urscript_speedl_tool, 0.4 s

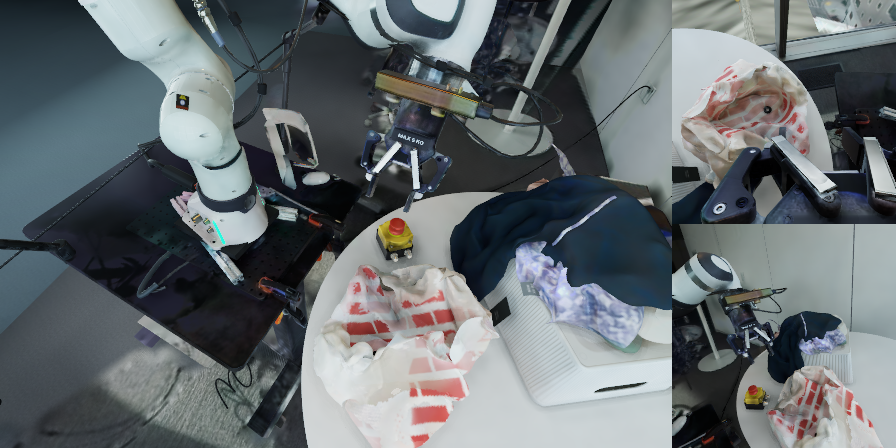R 87 399 399, -33 78 -53, -87 -4 48, 64. Camera 696, 0 75 66, 100 0 0

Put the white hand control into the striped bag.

speedl(in_tool([0.000, 0.003, 0.000, 0.00, -0.01, 0.00]), a=5)
rq_move(70)
